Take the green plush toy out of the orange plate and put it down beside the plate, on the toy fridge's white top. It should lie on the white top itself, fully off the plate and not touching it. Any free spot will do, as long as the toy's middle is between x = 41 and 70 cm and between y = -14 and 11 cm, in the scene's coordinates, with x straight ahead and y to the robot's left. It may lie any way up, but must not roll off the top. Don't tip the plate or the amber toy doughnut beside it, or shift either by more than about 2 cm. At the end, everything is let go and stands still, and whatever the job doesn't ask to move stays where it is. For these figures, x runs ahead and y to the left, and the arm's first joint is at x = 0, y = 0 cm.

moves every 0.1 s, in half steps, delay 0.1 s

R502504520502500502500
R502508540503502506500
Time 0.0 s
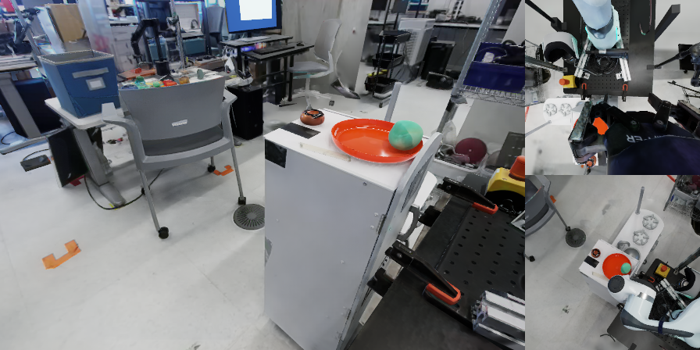C535 R572516308526595483431506428088e652416260

R504520587508502509500
R510530626511502514500
R513540654511502516500
R515548664512502518500
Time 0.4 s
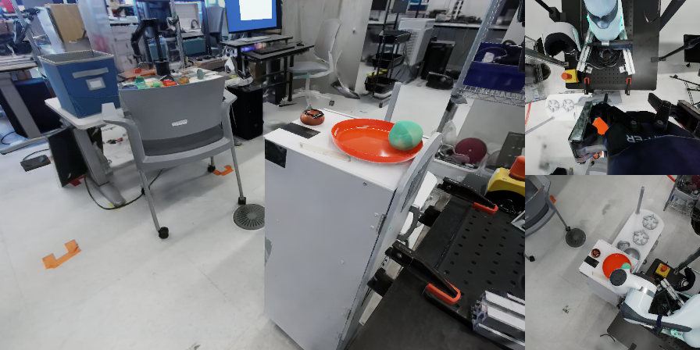C535 R572518319521597486430505429088e651415262

R515554664512502518500
R515558662511502516500
R512566659513502516500
R510570657513502516500
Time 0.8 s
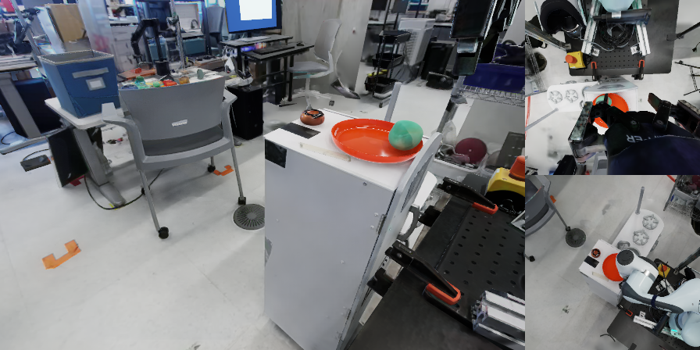C535 R574526343511599492427502432088e645414269

R506574639513500514500
R505574623510500512500
R503562591508498509500
R501550567507498507500
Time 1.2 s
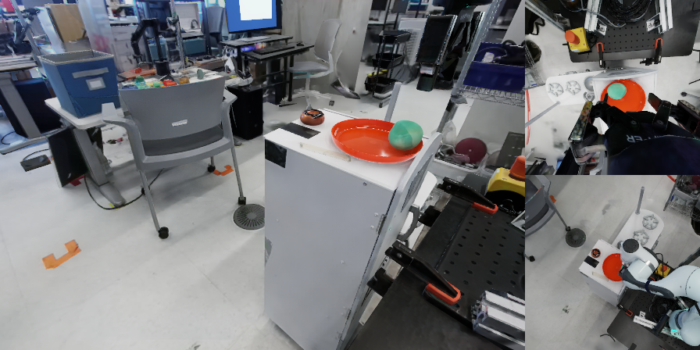C535 R576537361502600497425500434088e638414279

R498528543505498505500
R497510527
R497498519
R499494516
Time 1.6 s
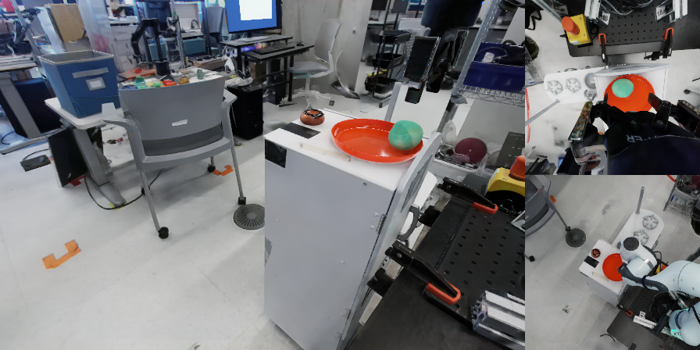C535 R576543366501600499425500434088e635415285

R499494515
R500496512
R501498506
hold
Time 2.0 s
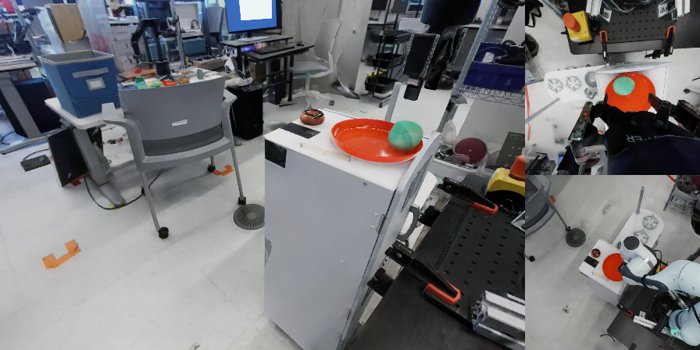C535 R576542368500600500426500433088e635415285

hold
hold
hold
R497518496
R495536495
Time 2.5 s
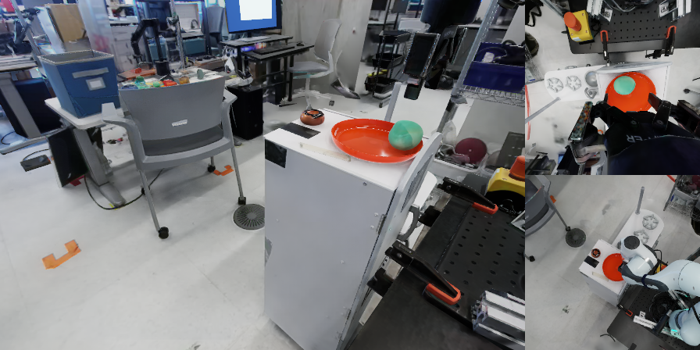C535 R576542368500600500426500433088e634415285

R495562495
R497584493
R498588492
R500586490
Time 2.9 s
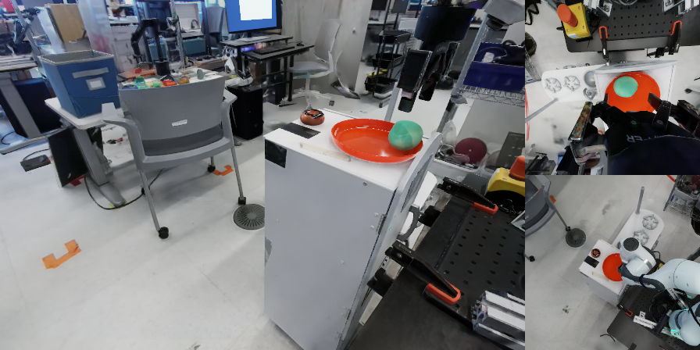C535 R575549369500600501426500433088e631416289

R500570492
R498556492
R498540492
R498528492
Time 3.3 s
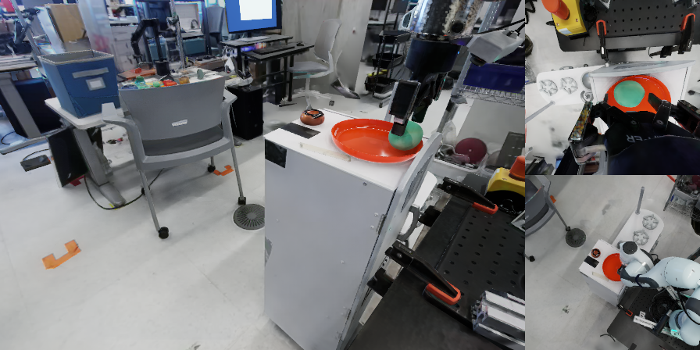C535 R575560369500600500426500433088e626418296

R500514490500500500460
R500506490500500500460
R500502490500500500460
R498500492500500500460
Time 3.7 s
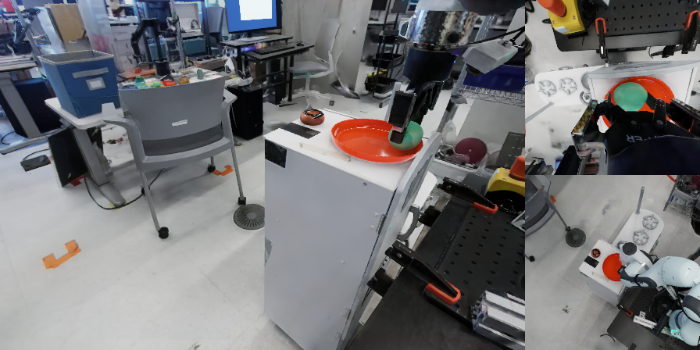C535 R575563369500600500426500433070e625419298

R498500492500500500460
R498500492500500500460
R498500492500500500460
R498500492500500500460
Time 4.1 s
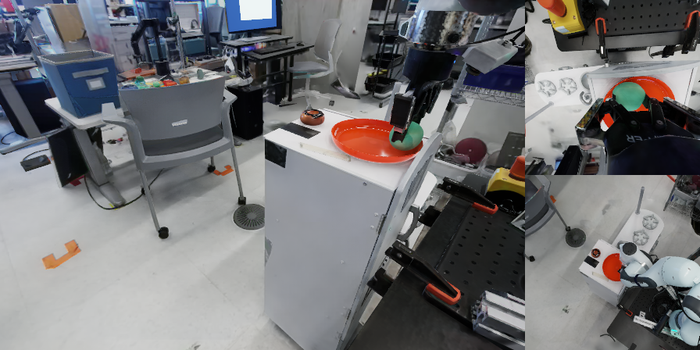C535 R575563369500600500426500433058e625419298

R500500492
R500500492
R501498494
R501498494
R501486496
R501472496
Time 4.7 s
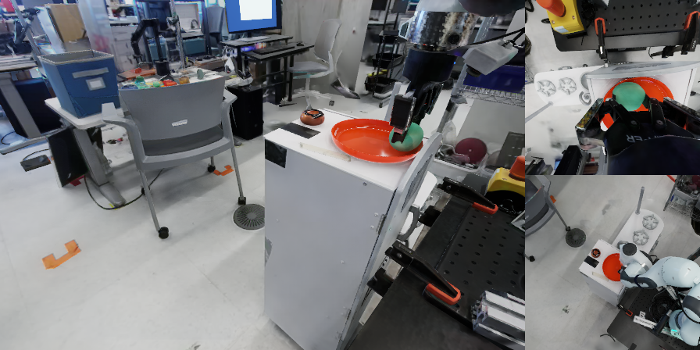C535 R575563368500600500426500433058e625419297

R497446505
R496420511
R493420518
R488428523
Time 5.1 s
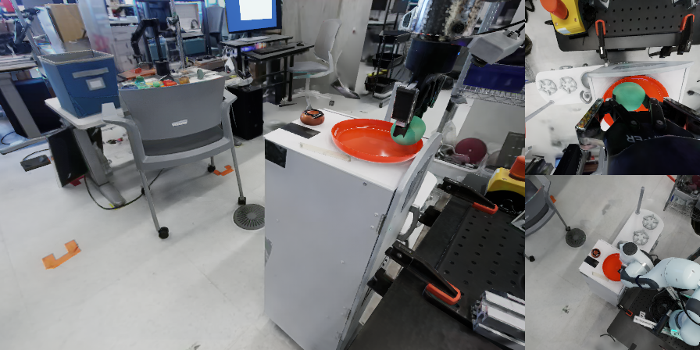C535 R574558368500600501426500433058e627418295

R492452520
R495472515
R498486511
R498490511
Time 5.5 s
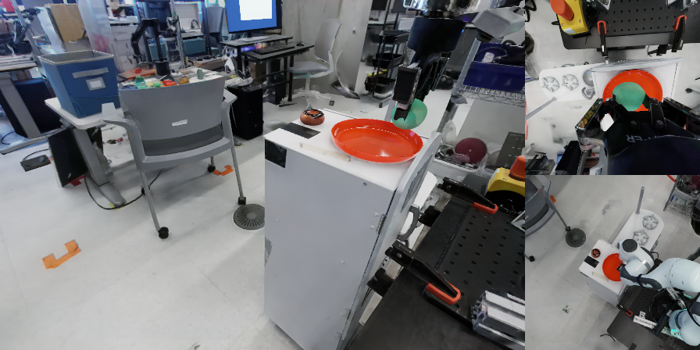C535 R573551370499600501426500433058e630416291

R498490511
R498490511
R498492511
R500496508
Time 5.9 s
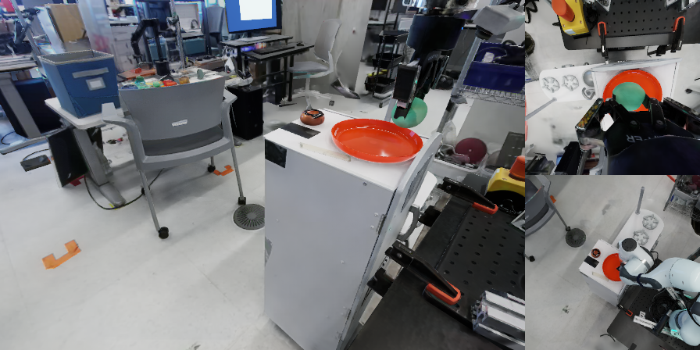C535 R573550370500600500426500433058e630416291

R499500506
R501504504
R503506504
R503506504
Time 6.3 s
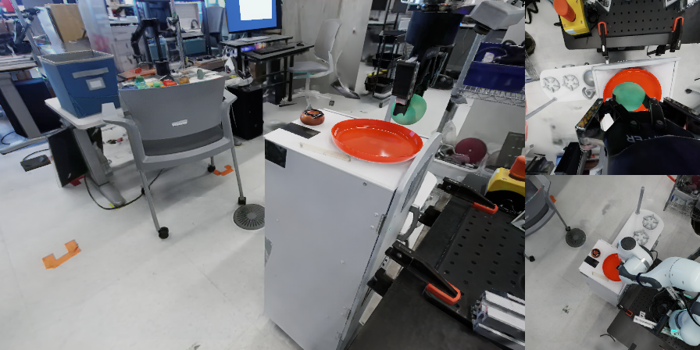C535 R573549370500600500426500433058e630416291

R503504504
hold
hold
hold
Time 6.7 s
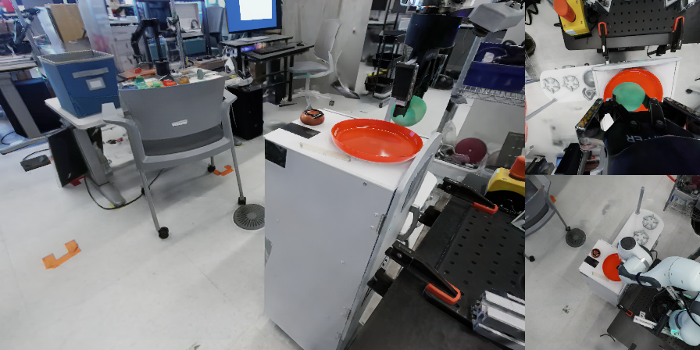C535 R573550371500600500426500433058e629417292

hold
R489496518
R480494534
R459492573
R442492601
R428498624
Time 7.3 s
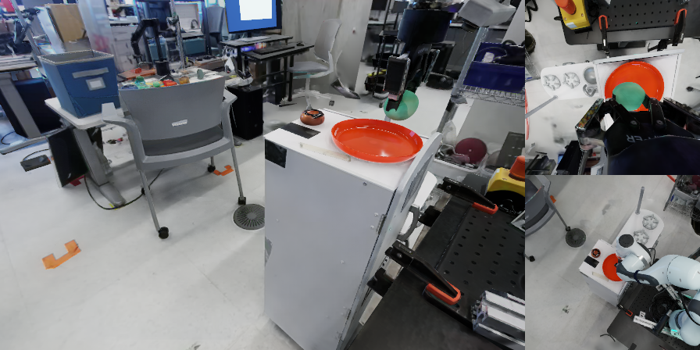C535 R570548376500600501425500433058e627418295

R422504637
R420520635
R422532633
R436558604496496501490
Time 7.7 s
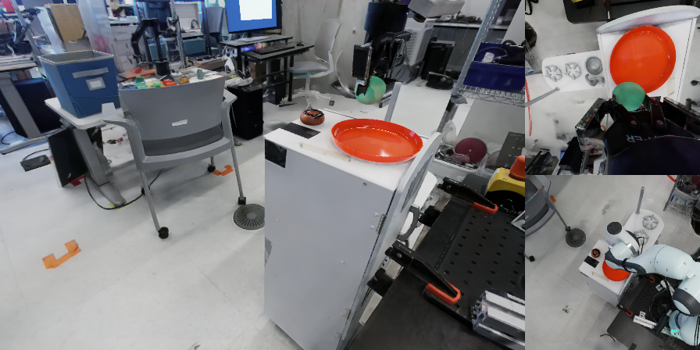C535 R560547395500600502425502434058e619424307

R450576579496494501490
R470582544494494501490
R481576526496494501490
R485556515498494502490
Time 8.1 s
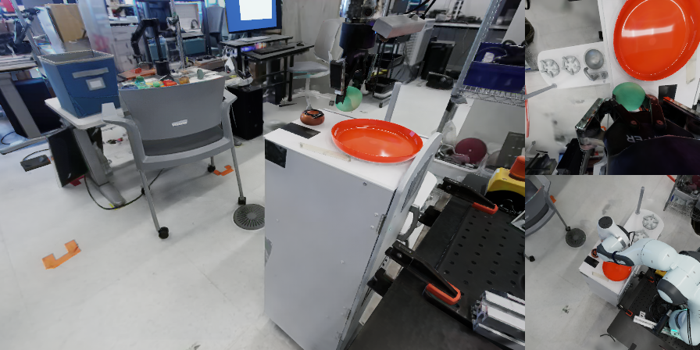C535 R554557405502600500424502434058e611433318

R486538511501494504490
R487518509501494506490
R489506506501494506490
R491502504501496506490
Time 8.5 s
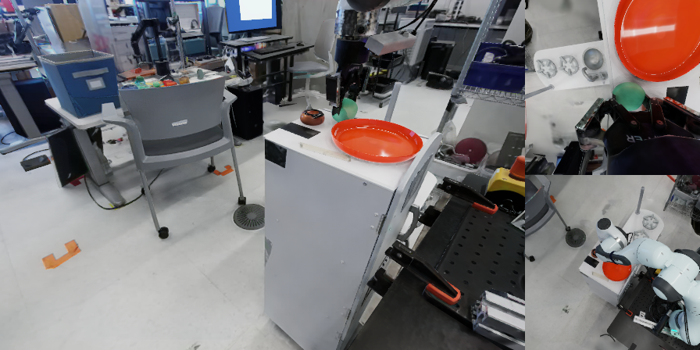C535 R553563406503600500425502434058e608437321

R491502504501496506490
R492504502501496506490
R494504501499496504490
R498504498
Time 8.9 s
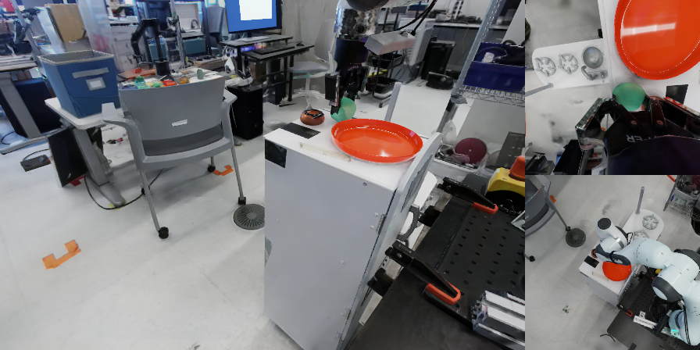C535 R553563407501600500425501434058e608437321

R498504498
hold
hold
hold
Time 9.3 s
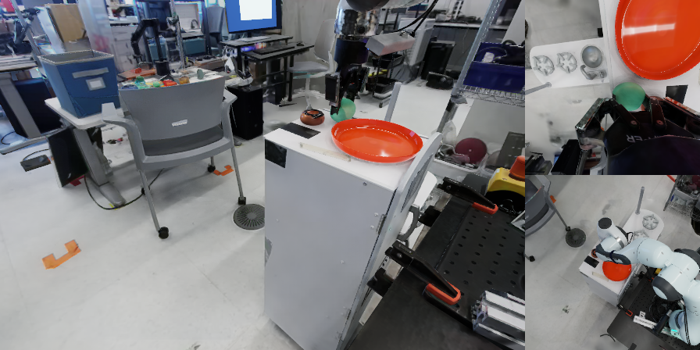C535 R553563407500600500426500433058e608437321

hold
R500500498500500500531
R500500500500500500531
R500500500500500500531
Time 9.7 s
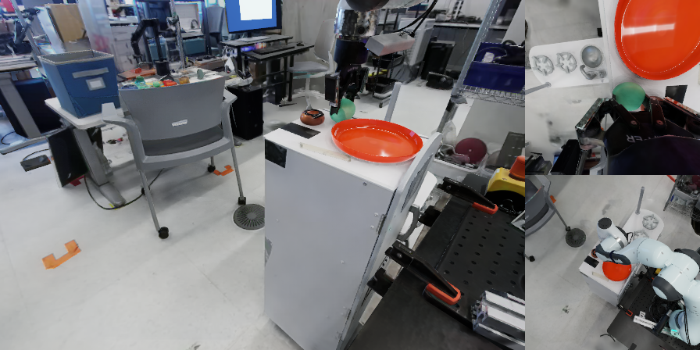C535 R552564407500600500426500433062e608437321

R500498500500500500522
R500496502502500500513
R500496502
R502496502
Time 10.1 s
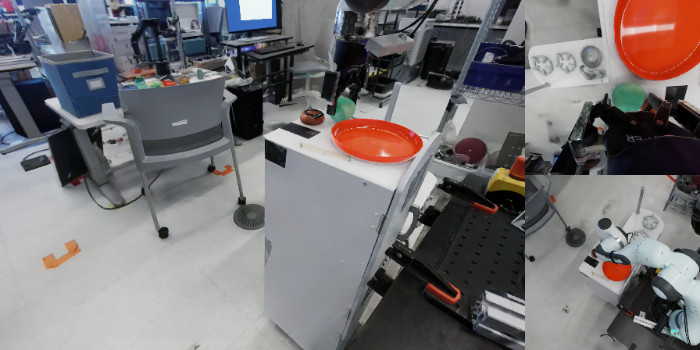C535 R552564407500600500426500433088e608437322

R502496500
R502496500
R502496500
R502496500
R504496499
R504496499
R504486499
R504474499
R504444497
R506418497
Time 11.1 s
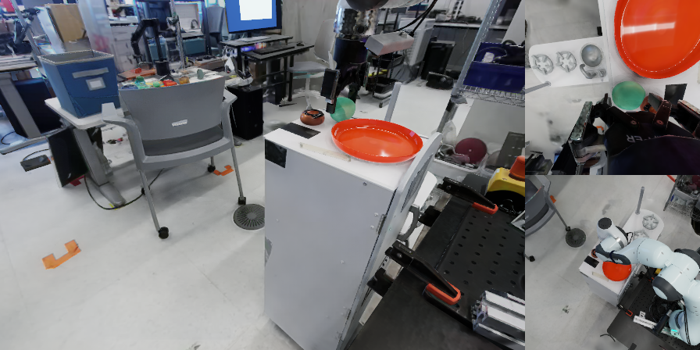C535 R552562407499600501426500433088e609436321

R507400493
R508390490
R510408490
R510432490
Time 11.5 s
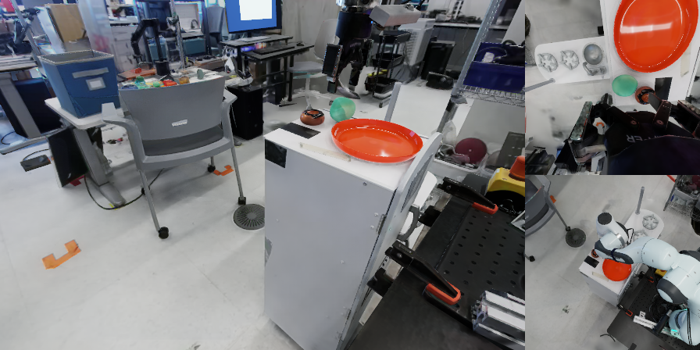C535 R551549408498600502426500433088e612432317

R510464490497500494500
R511488492497500494500
R511500494497500494500
R509502494497500494500
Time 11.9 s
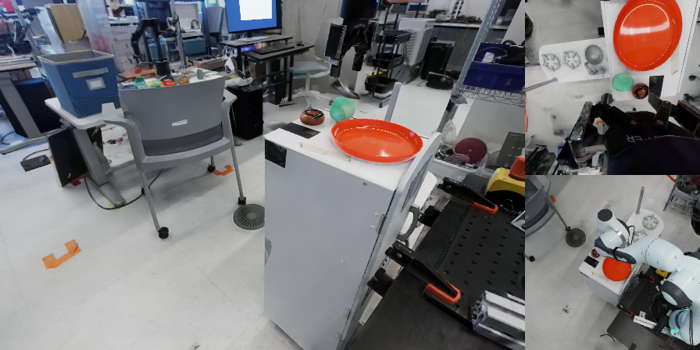C535 R551542407498600502426499433088e614430314

R509502494497500494500
R509502494497500494500
R507502497
R504500499
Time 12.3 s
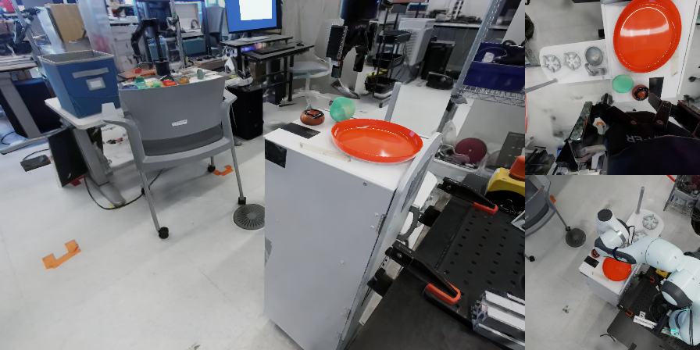C535 R552542407499600501426500433088e614430314

hold
hold
hold
hold
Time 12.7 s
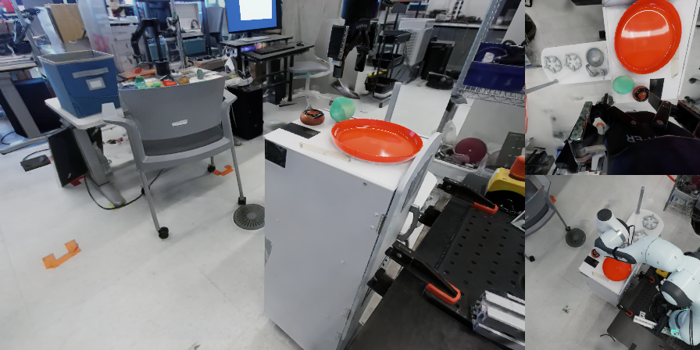C535 R553542407500600500426500432088e614430314

hold
hold
hold
hold
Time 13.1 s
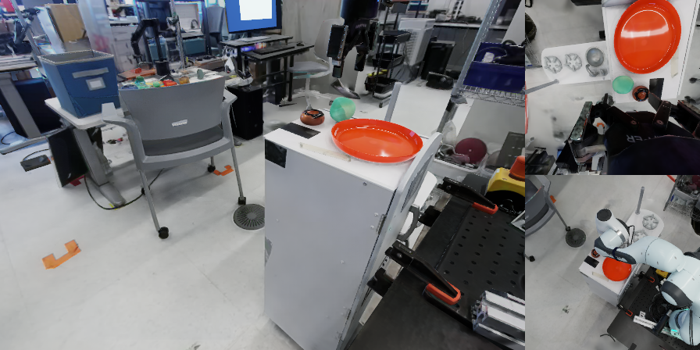C535 R552542406500600500426500433088e613430314

hold
hold
hold
hold
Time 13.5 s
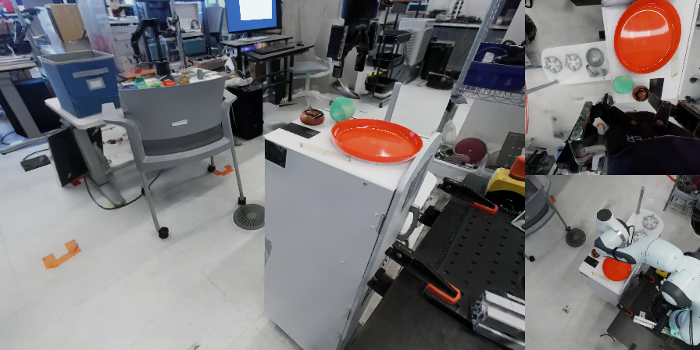C535 R552542406500600500426500433088e613430314

hold
hold
hold
hold
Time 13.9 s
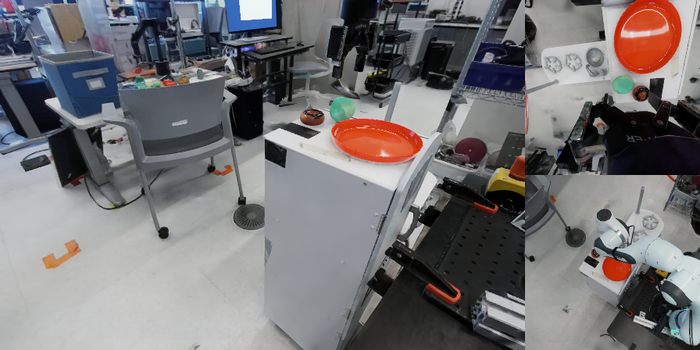C535 R552542407500600500426500433088e613430314

hold
hold
hold
hold
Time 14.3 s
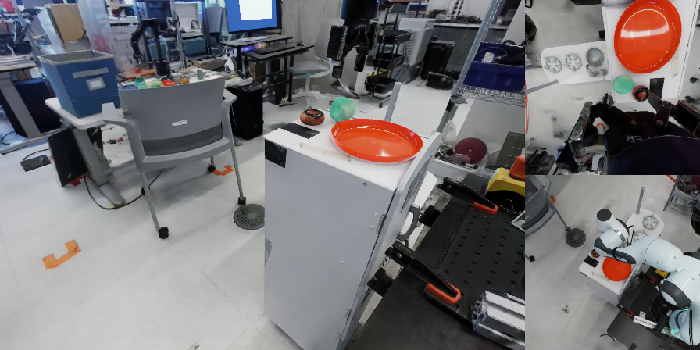C535 R552542407500600500426500433088e613430314

done
